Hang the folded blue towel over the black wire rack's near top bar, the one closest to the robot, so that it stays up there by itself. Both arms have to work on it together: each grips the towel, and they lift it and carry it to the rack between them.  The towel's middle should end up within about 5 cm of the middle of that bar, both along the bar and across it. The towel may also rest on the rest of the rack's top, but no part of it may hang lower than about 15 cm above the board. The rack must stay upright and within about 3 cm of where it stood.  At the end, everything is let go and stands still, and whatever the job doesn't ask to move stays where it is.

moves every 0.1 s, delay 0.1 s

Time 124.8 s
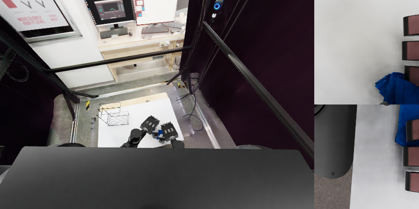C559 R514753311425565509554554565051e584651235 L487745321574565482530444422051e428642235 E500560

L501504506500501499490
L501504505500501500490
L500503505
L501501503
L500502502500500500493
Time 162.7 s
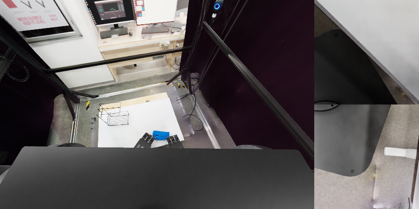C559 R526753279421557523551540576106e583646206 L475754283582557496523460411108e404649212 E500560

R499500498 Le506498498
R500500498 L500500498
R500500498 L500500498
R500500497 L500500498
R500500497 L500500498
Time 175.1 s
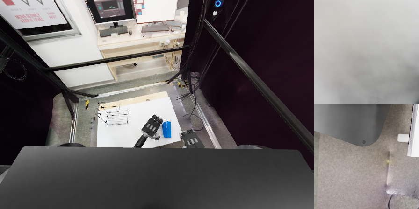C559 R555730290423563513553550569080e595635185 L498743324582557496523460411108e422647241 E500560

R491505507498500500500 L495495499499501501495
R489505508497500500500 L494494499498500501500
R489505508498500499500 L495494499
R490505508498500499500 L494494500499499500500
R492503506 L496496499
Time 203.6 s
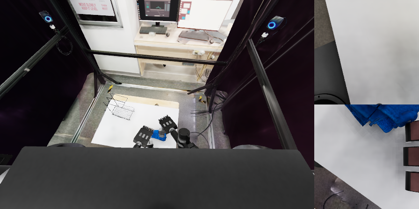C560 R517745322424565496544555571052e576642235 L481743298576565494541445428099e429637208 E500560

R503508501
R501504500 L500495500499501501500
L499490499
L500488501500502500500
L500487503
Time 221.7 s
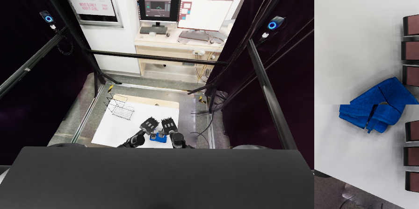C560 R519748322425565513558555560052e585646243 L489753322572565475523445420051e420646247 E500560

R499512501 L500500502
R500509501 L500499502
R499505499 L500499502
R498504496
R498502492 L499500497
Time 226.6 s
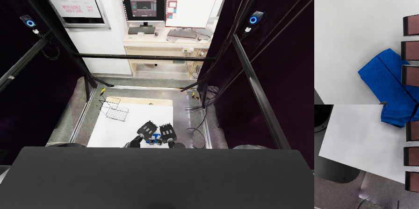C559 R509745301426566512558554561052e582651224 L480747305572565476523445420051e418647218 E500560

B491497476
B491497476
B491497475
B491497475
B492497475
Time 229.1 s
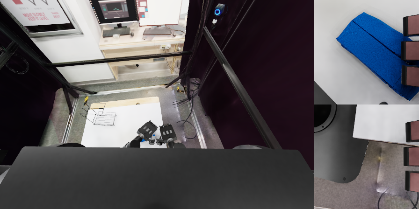C560 R510743305426566512558554561052e584649228 L482745309572565476523445420051e420645222 E500560

R500500502 L494500499
R501500503 L488500498499499500500
R502500503 L486500498
R502500503 L486500498500498500500
R501500503501499500500 L488500498
R501500504 L489500497500498500500
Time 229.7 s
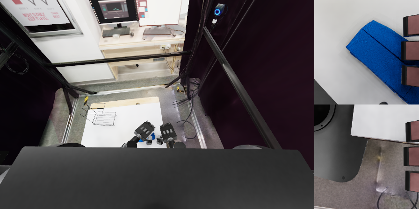C560 R511743306425566512558554561052e584650229 L476745308572565477525444421051e417646219 E500560

R502501506 L487500497500497500500
R503501506 L486500497499497500500
R503500506500499500500 L486500497500497500500
R502500506e506502508 L486500497500497500500
R502500505e505501508 L488500497500497500500
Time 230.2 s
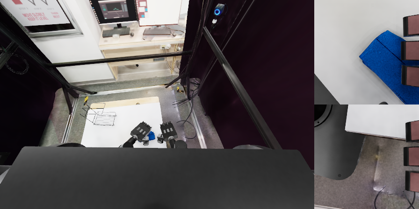C560 R512744309425566512557554562052e585650231 L469745307574565481529444422051e415646215 E500560

R502500506500499500500 L488500498500497500500
R502500507 L487501497500497500500
R502500508 L487501498500497500500
R502500507500499500500 L487501497500497500500
R502500507 L486501498500497500500
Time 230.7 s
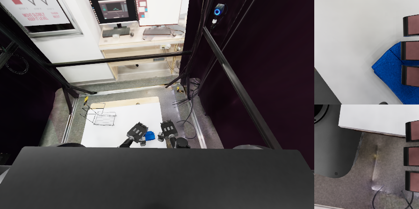C560 R513744312425566511556554563052e587650234 L462745305575565485533444424051e412645212 E500560

R502500508 L486501497500497500500
R501500504 L492500498
R501500505500499500500 L492502498499499500500
R502501508 L488502498499498500500
R503501510 L487502498500497500500
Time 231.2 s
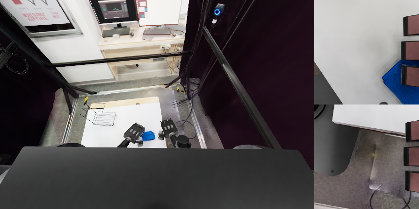C560 R514744316425565509555554564052e588651237 L456746304575565488536444426051e409645209 E500560

R502500509500499500500 L487503498
R502500509 L487503498500498500500
R501501506 L492502499
R501501508500499500500 L493504498500498500500
R501501512e504500514 L491508499500497500500
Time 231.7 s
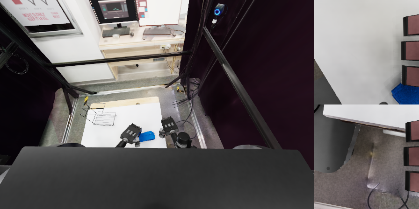C560 R515744320425565509554554564052e588650240 L450747304576565491540444427051e406646208 E500560

R502501513500498500500 L490509499500497500500
R502500509 L493505499
R501501509 L497507500
R500501512500499500500 L499511500
R500500510 L499508500
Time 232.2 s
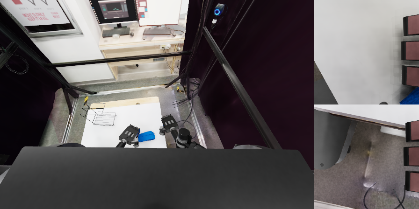C560 R516745326425566506553554566052e589650246 L447752303576564494542444429051e402647209 E500560

R501501509 L502504501
R500502510 L506503501
R500501508 L510502501
R499501505 L513500502
R499501503 L508499502
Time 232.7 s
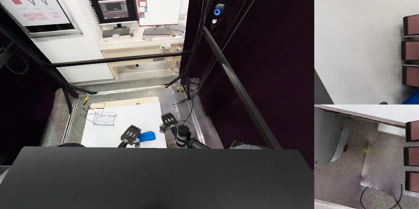C560 R516746331425565506552554566052e588649250 L450754303576565494542444429051e402648212 E500560

L507499502
L510500502
L511500502
L507499502
L506499502
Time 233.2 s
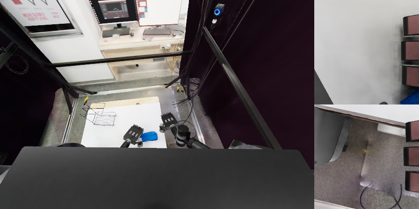C560 R516746331425566506552554566052e587649251 L454754304576564494542444429051e406648214 E500560

L507500502
L508500501
L507500501
L506499502
L505499501
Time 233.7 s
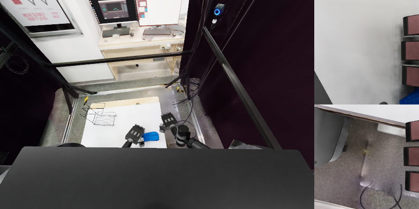C560 R516746331425566506552554566052e587649251 L458754305576565494542444429051e408648215 E500560

L505500501
L504500501
L504499501
L504500501
L503500501
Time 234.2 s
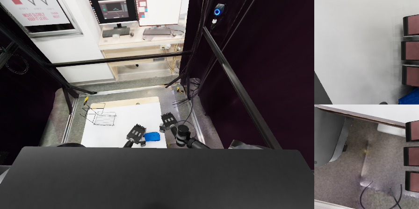C560 R516746331425566506552554566052e587649251 L460754305576565494542444429051e410647216 E500560

L503499501
L503499501
L503500501
L502500501
L502500500
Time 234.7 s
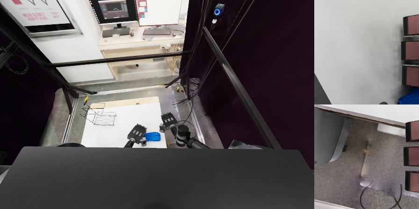C560 R516746331425566506552554566052e587649251 L462754306576565494542444429051e411647217 E500560

L502500500
L502499501
L502499501
L502500500
L502500500
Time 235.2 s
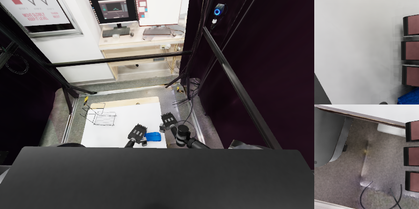C560 R516746331425566506552554566052e587649251 L463754306576565494542444429051e412647217 E500560

L503500501
L503500501
hold
hold
hold
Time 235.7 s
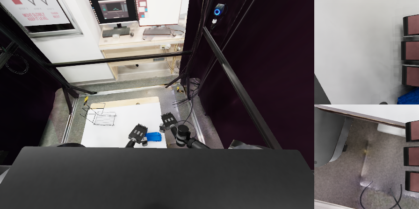C560 R516746331425566506552554566052e587649251 L464754306576565494542444429051e412647218 E500560

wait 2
L498499497
L497499495501500501500
L498500490
L500500487
L500500492
L502500495
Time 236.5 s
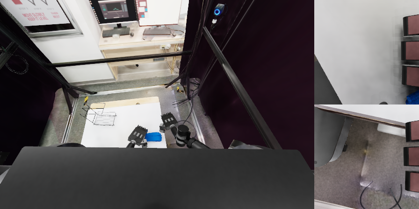C560 R516746331425566506552554566052e587649251 L464754302576565495542445428051e412647215 E500560

L503500495
L508500497
L512500500
L513499502
L512499502
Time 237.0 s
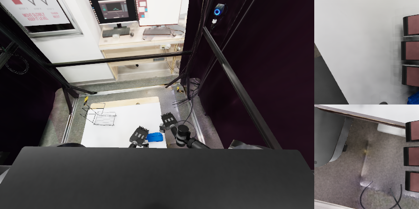C560 R516746331425566506552554566052e587649251 L467754301576565495542445428051e414646215 E500560

L512499501
L507499500
L506500501
L508500501
L508499501
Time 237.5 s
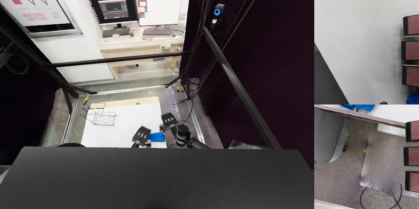C560 R516746331425565506552554566052e587649251 L472754301576565495542445428051e417646217 E500560

L507500501
L506500501
L506499501
L506499501
L505500500
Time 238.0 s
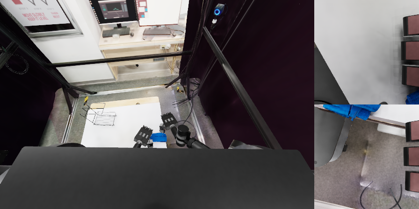C560 R516746331425565506552554566052e587649251 L476754302576565495542445428051e419645219 E500560

L504500500e498502503
L504499501
L504499501
L504500500
L502500500
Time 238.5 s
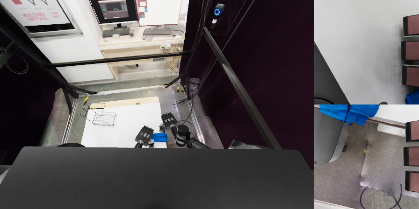C560 R516746331425565506552554566052e587649251 L478754302576565495542445428051e419645220 E500560

L502500500
L503500500
L503499501
L502499501
L502500500
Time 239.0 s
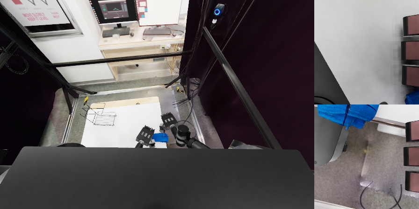C560 R516746331425565506552554566052e587649251 L479754302576565494542445428051e420645221 E500560

L502500500
L502499500
L503500500e496502503
L502500500e495502503
L502499501
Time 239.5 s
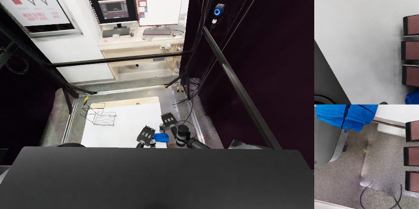C560 R516746331425565506552554566052e587649251 L481754302576565494542445428051e420646222 E500560

L502500501
L502500501
hold
hold
hold
